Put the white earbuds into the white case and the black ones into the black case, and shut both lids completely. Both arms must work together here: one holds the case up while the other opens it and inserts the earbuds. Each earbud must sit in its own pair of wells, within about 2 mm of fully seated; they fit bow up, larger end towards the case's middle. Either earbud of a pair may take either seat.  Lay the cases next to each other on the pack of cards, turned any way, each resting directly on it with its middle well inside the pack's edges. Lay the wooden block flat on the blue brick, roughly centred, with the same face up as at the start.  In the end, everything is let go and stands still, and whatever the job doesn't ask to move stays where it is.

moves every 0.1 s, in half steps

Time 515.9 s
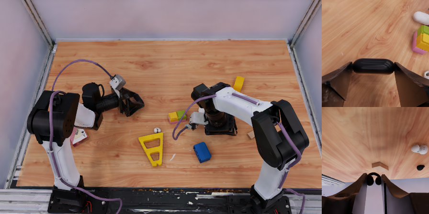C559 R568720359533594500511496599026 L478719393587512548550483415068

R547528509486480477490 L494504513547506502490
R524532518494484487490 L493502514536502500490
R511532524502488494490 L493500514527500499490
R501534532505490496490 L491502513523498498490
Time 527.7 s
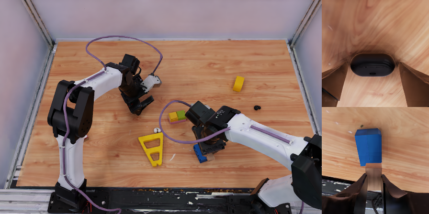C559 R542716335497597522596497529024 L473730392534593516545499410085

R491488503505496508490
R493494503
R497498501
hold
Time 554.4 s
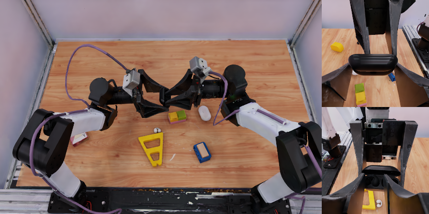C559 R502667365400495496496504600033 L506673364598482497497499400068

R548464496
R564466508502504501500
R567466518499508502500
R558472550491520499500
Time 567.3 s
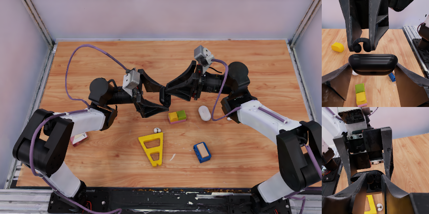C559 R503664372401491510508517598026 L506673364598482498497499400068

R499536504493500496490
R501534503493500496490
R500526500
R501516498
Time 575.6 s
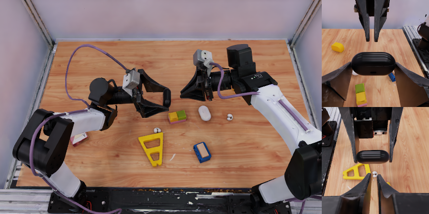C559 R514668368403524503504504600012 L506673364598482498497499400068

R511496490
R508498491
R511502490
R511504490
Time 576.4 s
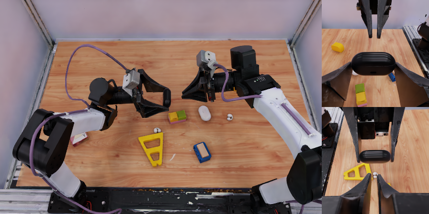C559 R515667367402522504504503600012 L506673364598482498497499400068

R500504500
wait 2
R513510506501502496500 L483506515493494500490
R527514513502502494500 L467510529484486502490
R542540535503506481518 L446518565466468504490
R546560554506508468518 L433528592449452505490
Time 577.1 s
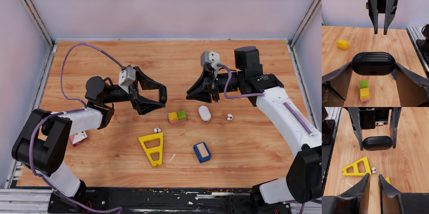C559 R520670369403525506507503600022 L501673369598483506505495400068

R547592571509504449536 L417544613430434509490
R551624579510500433523 L406556625417422510490
R563650568510490418537 L390572622412414514490
R572662554508480410522 L378584614410410518490
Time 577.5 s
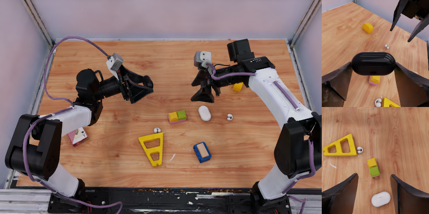C559 R526685381413549507507498600064 L488680386590496544540464416068

R581664534507466409529 L365594591411408523490
R585662520504456410514 L356600566412410526490
R578648505501452422510 L347604529414412530490
R567632496498452434500 L341604502414416533490
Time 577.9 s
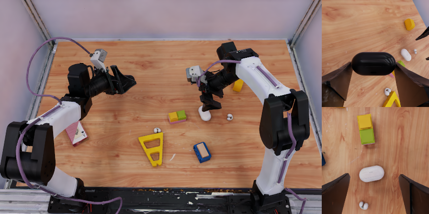C559 R536708385436577495491499600085 L467693397561529574574446460068

R548604493497460453500 L341598466417422536490
R534582496500468467500 L342590442420426539490
R523548498503478478500 L349578413422432540490
R514528497503484485500 L355568393423438541490
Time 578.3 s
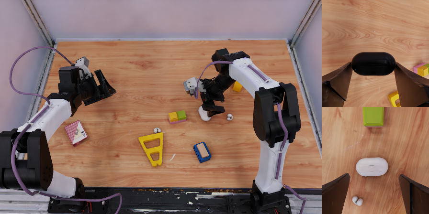C559 R540718385448585489479500598085 L445705391525565572589456508068

R508520495500490488500 L362554374425444542490
R506520494497492491500 L370542363427448543490
R505520492497492491500 L388528360433456540490
R505518492497492491500 L400516363438464536490
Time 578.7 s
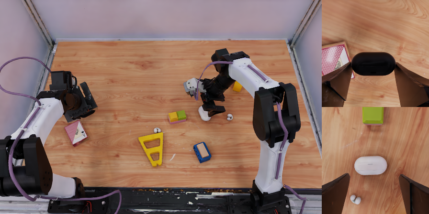C559 R541719386449586489477499597085 L428712375496586550590481540068

R504516491495494492500 L423512383448472528490
R504512491494496494500 L439510403459478523490
R504506493 L462506434471486515490
R503500495 L478500457482492510490
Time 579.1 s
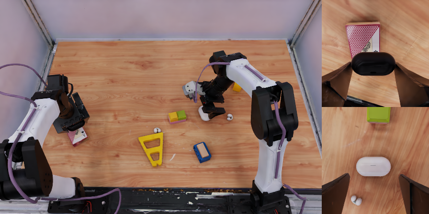C559 R541721384453587486475502597085 L420714363483593534587498550068

R500496500 L487498472490494505490
R498494503 L491496480491496503490
R498494503 L494496484493496503490
R498494506 L495498485493496503490
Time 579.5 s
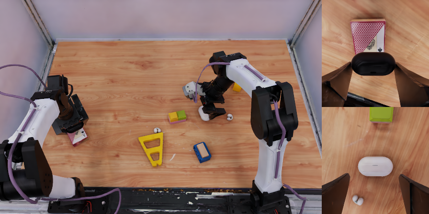C559 R541721384453587485475503597085 L419714361481593531586501551068

R498494506 L496496488494496501490
R498494506 L497496493
R498496503 L498496499
L498496503
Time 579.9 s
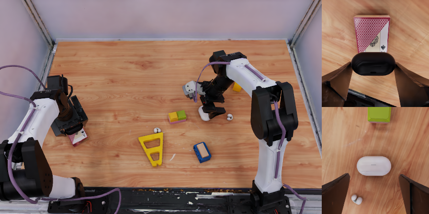C559 R541721385453587486475502597085 L419713360480594529586502552068

L499498504
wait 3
R496510499 L488512518
R493520496 L476520532
R491524496 L472526539
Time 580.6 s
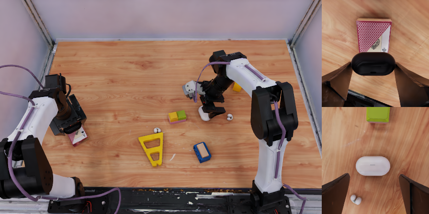C559 R541721385452587487474501597085 L416714361479594528584503554068

R493532493 L475534541
R495536490 L483534537503506499490
R499538490 L488532533506508499490
R499538490 L492528531506508499490
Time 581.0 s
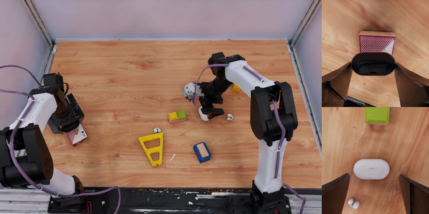C559 R540723385452587487474500597085 L413718365478594527583504555068

R499532490 L495524526506508499490
R499534490 L501526517504508498490
R499534490496504499500 L504528512502508497490
R500538488496504499500 L505532508499506497490
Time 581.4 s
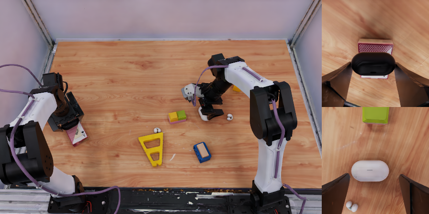C559 R540725386452587488474499597085 L412719368478593530583503555068

R500542488494504498500 L506538502498506496490
R500536488494502498500 L507538497498506496490
R499530490 L508534495498506496490
R500524488 L509530494496506495490
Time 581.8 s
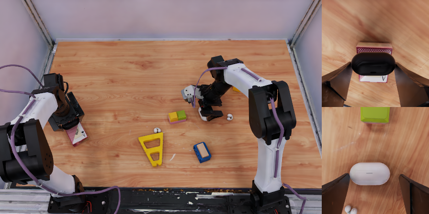C559 R540728386452587488474499597085 L412720369477593530583502555068

R502522487 L507526493496506495490
R500520486 L508526491496506495490
R502518487 L508526491496506495490
R500512493 L510524492495506497490
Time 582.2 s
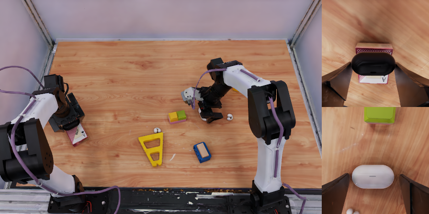C559 R540730384453587486475501597085 L412722368479593530584502554068

R499506497 L506516494497506498490
L503506499
hold
hold
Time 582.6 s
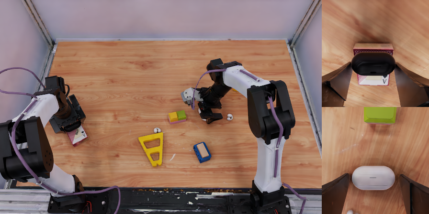C559 R540730384453587486475502597085 L413724368480594529585502552068

hold
hold
hold
R501498498500500500460 L501496498500498500514
R501498498500500500460 L501496498500498500513
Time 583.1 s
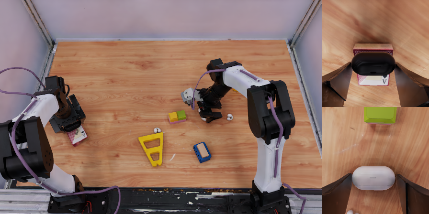C559 R540731384453587486475502597072 L413724368480594529585502552073

R500498500500500500460 L501496498500498500513
R500498500502500501460 L501496498
R500498500502500501460 L501464498
R500498500502500501460 L501430498
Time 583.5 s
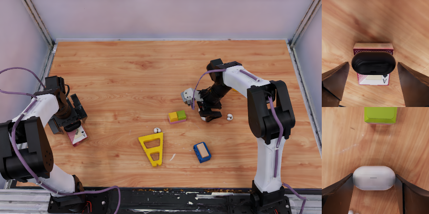C559 R540731384453587486475502597068 L413723367480594528585502552080

R500462500 L502404501
R500426500 L502388508503496499500
R495400504500502500490 L521406509495484490500
R488376511503504499490 L541428507485472479500
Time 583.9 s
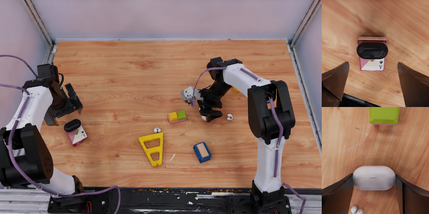C559 R540727384453587484475505597068 L413708370480593531584500555080

R455374528506516494490 L573448516474452464500
R428384530505528489490 L598464526464438453500
R390412533505544484490 L609480523458426451505
R367442535504556483490 L611486517454420453505
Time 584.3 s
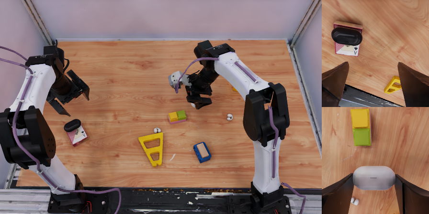C559 R527710389454589493484500599068 L424702378491598517568493573083

R358488531499566487490 L592496505457428463500
R357516533498572492490 L577504500459436471500
R357530533501574498490 L549506491469454482500
R352528537508574505490 L531502489479470489500
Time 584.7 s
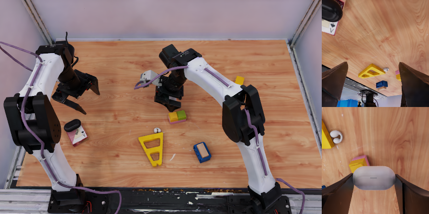C559 R505715387460592500510505599068 L434703381501600502545497589085

R361524538511566512490 L517496489487484494500
R370526535513560516490 L510492492491490496500
R401524538513548516490 L509494494492494497500
R425522542515538517490 L509494494492496497500
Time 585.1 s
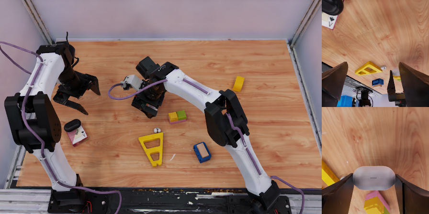C559 R489723385459591509532505594068 L434703380502600500540499591085

R453516543515526514490 L507496497495498497500
R470514542516518513490 L505500496
R486520536513512506490 L502502497
R490526530511508505490
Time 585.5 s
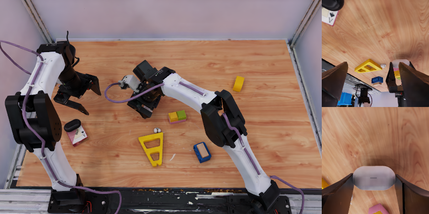C559 R485727387457589514539505592068 L435703380504600498540501592085

R490522530511506505490
R491522528511506505490
R490512530512504503490
R490504530512504503490
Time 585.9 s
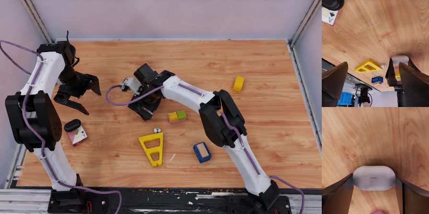C559 R485730387457589514540504592068 L435702380504600497540501592085

R490498530511504502490
R491498528511504502490
R493498526509504504490
R491498525509504504490
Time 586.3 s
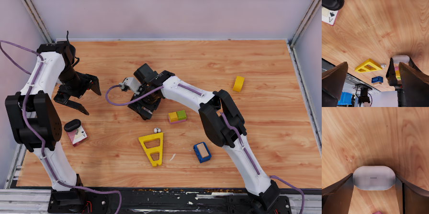C559 R485730388456589516540503592068 L435702380504600497540501592085

R492498523508504503490
R495498518506502502490
R498498513
R499498509
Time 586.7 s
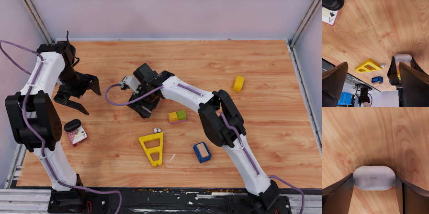C559 R484730390456588518541502591068 L435702380504600497540501592085

R499498504
hold
hold
hold
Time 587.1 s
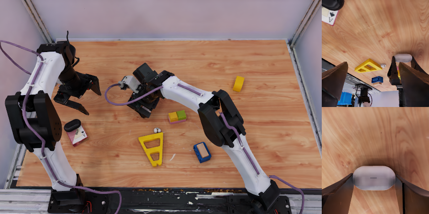C559 R484730390456588519541501591068 L435702380504600497540501592085

R501496498500500500525
R501496498500500500525
R501496498500500500523
R499496497
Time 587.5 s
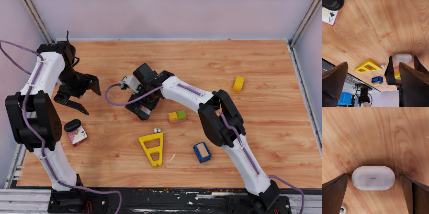C559 R484730390456588519541501591091 L435702380504600497540501592085

R499460497
R499424497
R506398502
R514390500
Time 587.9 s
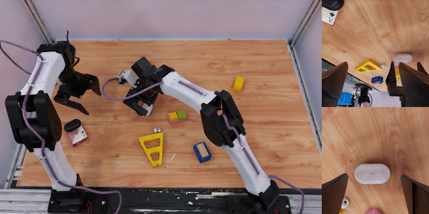C559 R482721392454587521541500591091 L435702380504600497540501592085

R557414501497498491500
R594436502495496485500
R642450509496494481487 L519492508
R671446516499492480487 L540482516
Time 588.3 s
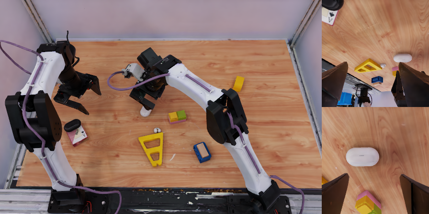C559 R494717395461590518541500591084 L436702381504600499540500592085

R685440506500490481482 L580490531499500497500
R681440496502486482491 L612504533494498494500
R676454479499482483486 L636530526488494492500
R672470467496478483492 L646542521487492491500
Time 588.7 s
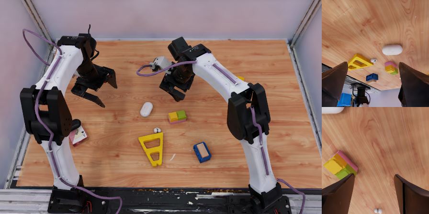C559 R521712398469593517540497591066 L453703387505600500545498589085

R671484454494478484486 L646552514489488491500
R669492445493476486491 L644554513492488490500
R661500433493476488489 L627558511494486491500
R651506422494476491494 L612560511495486492500
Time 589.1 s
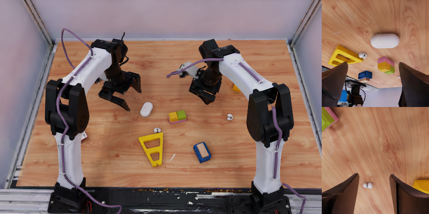C559 R549714392477597510536499593052 L474712387508600494545502589085

R626518420493476496500 L579560511497486493500
R605528427494478498500 L556556510499488494500
R567536448499480502500 L531538508501488496500
R538542463501482503500 L516526501499490497500
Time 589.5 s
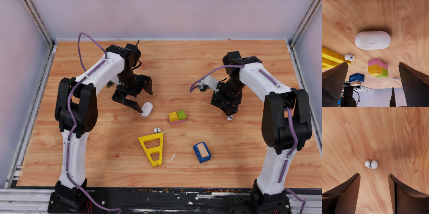C559 R566721382480598503530503595050 L483718389510599496543499590085

R513522477504486505500 L503520495496492499500
R500502488506490506500 L501516491494494501500
R495488492506492506500 L499514490493494500500
R495484490503494507500 L498514489493494500500
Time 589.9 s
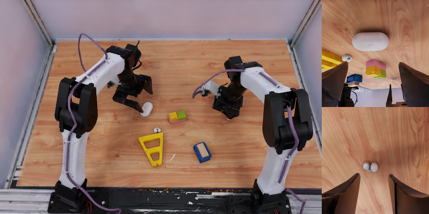C559 R567725382480598504527501596050 L483718390511599496541499591085

R496486483501496506500 L498514489493496500500
R498486482501496506500 L499512490
R498486482500498507500 L501506496
R496490488 L499504497
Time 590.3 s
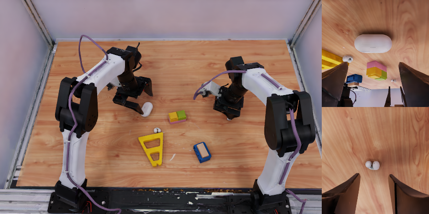C559 R567723381478597506525500597050 L483720388511599494540501592085

R498496492
R498504492
R500504493
R501504496
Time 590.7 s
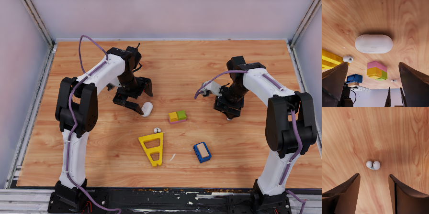C559 R566722381476597506525500597050 L483720388511599493540502592085

hold
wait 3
R501506498494502484500 L500504500497500491500
R501510498491502470500 L502508501493500481500
R503512499488504456494 L502512501490500475500
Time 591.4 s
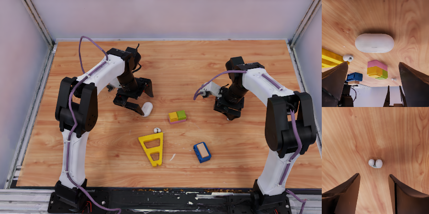C559 R567723380481598503525502597049 L483721388515599491539502592085

R503514507487506446494 L498514506489502469500
R508514510488510442492 L498510506492502476500
R514512507487512439500 L502502504496504483500
R518510505488512437494 L507508500499504490500
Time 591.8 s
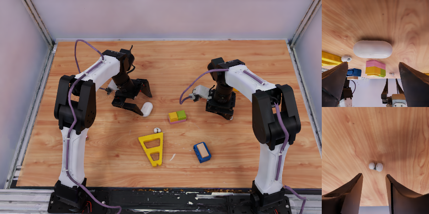C559 R565725380503600496525503597041 L483723389524596487538503592085

R519508503488512437500 L507516500503504492500
R519502503494510451500 L506526499502504494500
R521498501497508465500 L504532501502504497500
R519502500501506477500 L504532505502504497500
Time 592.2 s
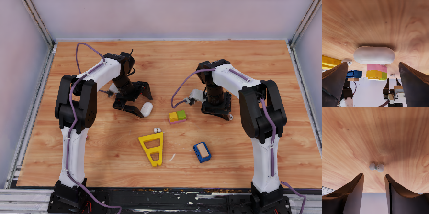C559 R566726379521597491528503596038 L483727388525596486538503592085

R514510504501504484500 L504528505502504497500
R509518508503504488500 L502524504502504497500
R507520507503502488500 L503514502504504498500
R507524507503502488500 L503506502504504498500
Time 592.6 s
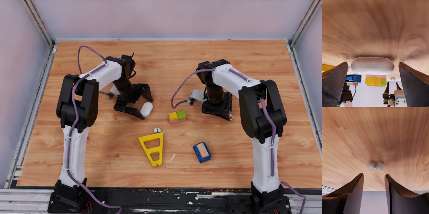C559 R566726380522597492529502596038 L483731388525596487539503592085

R508530505500502488500
R509534504500502488500 L502496504
R508536503500502488500 L502496501
R508530503500502488500
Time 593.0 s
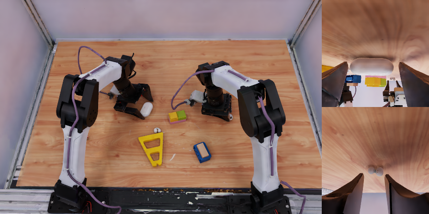C559 R567729379522597491529502596038 L483731389526596487539502592085

R508524505500502488500
R508518505502502489500
R508516505502500489500
R507514504502500489500
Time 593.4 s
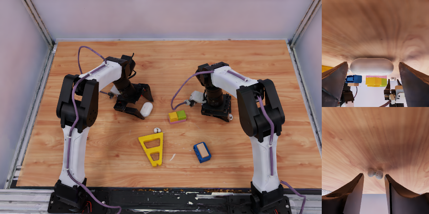C559 R567730380522597492529501596038 L483731389526596487540501592085

R508514503500500488500
R506512502499502490500
R504510501500500493500
hold
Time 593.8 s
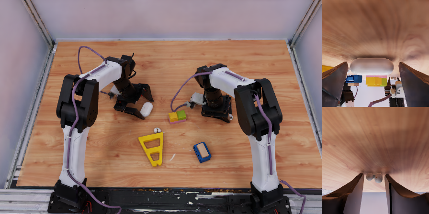C559 R568731380527596491530500595038 L483731388526596487540501592085

R498498503
hold
hold
hold
